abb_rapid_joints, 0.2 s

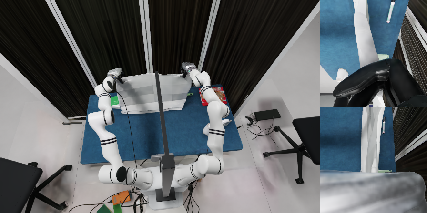R joints 89 -62 18 -42 111 30 -145, 647 -189 340, 0 52 -85, 100 0 0, 8, tips -18 98 105, -36 111 135, -42 82 97, -58 80 89, -63 82 58. L joints -99 -62 32 -41 -22 -22 17, 643 215 337, 1 -50 -87, 100 1 1, 9, tips 5 95 113, 22 106 139, 29 81 92, 42 77 76, 60 72 74. Camera -182 18 1334, 51 -3 -86, -8 -100 -2
T_ROB_R: MoveAbsJ [89.0,-62.3,18.1,-41.9,110.9,29.6,-145.2], vmax, fine, tool0;
T_ROB_R: g_MoveTo 7.7;
T_ROB_R: Set_thumb [-18.1,98.2,105.5];
T_ROB_R: Set_index [-36.3,110.6,134.6];
T_ROB_R: Set_middle [-41.6,81.7,97.1];
T_ROB_R: Set_ring [-58.3,79.7,89.3];
T_ROB_R: Set_little [-62.9,82.0,57.7];
T_ROB_L: MoveAbsJ [-99.0,-62.0,32.2,-40.7,-21.7,-22.0,17.3], vmax, fine, tool0;
T_ROB_L: g_MoveTo 8.7;
T_ROB_L: Set_thumb [5.4,95.3,113.0];
T_ROB_L: Set_index [22.2,105.8,138.9];
T_ROB_L: Set_middle [28.9,81.4,92.0];
T_ROB_L: Set_ring [41.6,77.4,76.0];
T_ROB_L: Set_little [60.0,71.7,74.0];

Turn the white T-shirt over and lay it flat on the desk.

T_ROB_R: MoveAbsJ [89.0,-62.6,18.2,-41.8,111.0,29.6,-145.1], vmax, fine, tool0;
T_ROB_R: g_MoveTo 0.0;
T_ROB_R: Set_thumb [-18.2,98.1,105.7];
T_ROB_R: Set_index [-36.2,110.4,134.5];
T_ROB_L: MoveAbsJ [-98.9,-62.2,32.4,-40.5,-21.6,-22.1,17.3], vmax, fine, tool0;
T_ROB_L: g_MoveTo 0.0;
T_ROB_L: Set_thumb [5.4,95.3,113.1];
